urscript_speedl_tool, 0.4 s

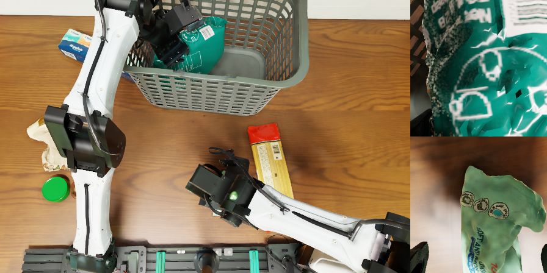R 78 744 98, 1 98 20, 98 3 -20, 90. L -43 604 449, 47 85 25, 45 2 -89, 68. Camera 788, 3 94 33, 100 -3 0

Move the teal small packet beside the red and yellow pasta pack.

speedl(in_tool([-0.003, -0.002, 0.040, 0.00, 0.00, 0.00]), a=5) # right
rq_move(42) # right
speedl(in_tool([0.000, 0.000, 0.000, 0.00, 0.00, 0.00]), a=5) # left
rq_move(190) # left
